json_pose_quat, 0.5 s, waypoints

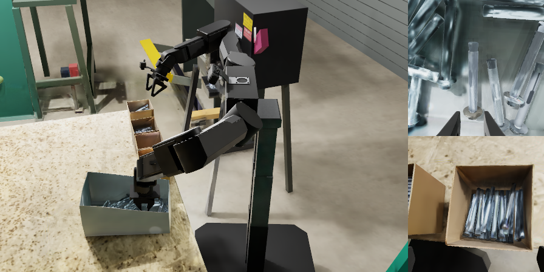R 497 -300 177, 48 36 -80, 36 -91 -20, 99. L 446 355 66, 9 -3 -100, -98 -15 -9, 18. Base. Camera 203 1555 1203, 2 -83 -56, -100 -3 0
{"right": {"position": [0.497, -0.300, 0.177], "rotation": [0.150, -0.937, -0.147, -0.280], "gripper": 0.099}, "left": {"position": [0.446, 0.355, 0.066], "rotation": [0.019, -0.758, 0.650, -0.045], "gripper": 0.018}, "base": [0.000, 0.000, 0.000]}

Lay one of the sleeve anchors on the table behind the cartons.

{"right": {"position": [0.484, -0.299, 0.185], "rotation": [0.168, -0.930, -0.087, -0.316]}, "left": {"position": [0.446, 0.354, 0.066], "rotation": [0.019, -0.759, 0.650, -0.045]}}
